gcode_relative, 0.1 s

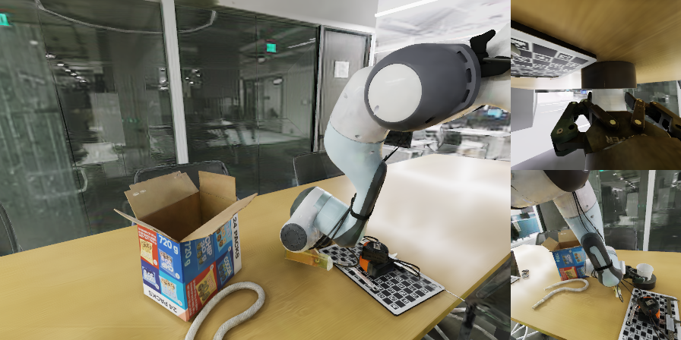R 722 -92 61, 62 -68 -39, 75 67 3, 78. Camera 58 430 526, 88 -38 -29, -40 -92 -2

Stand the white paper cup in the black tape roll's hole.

G91 G1 X-0.1 Y0.3 Z0.2 A0.0 B0.0 C0.0 S77.6
